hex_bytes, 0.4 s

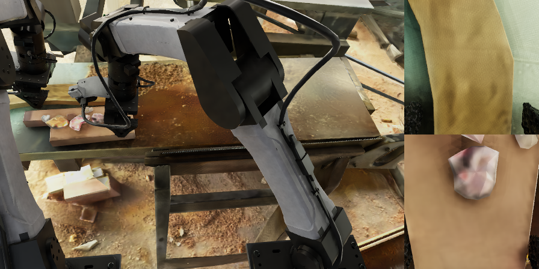R -166 534 418, -19 98 -2, -11 0 99, 93. L -388 546 500, -26 97 -3, -12 0 99, 83. Camera 564, 3 82 57, 100 -4 0

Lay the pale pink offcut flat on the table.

80C7E463A8008008000018A97F0637800800800197
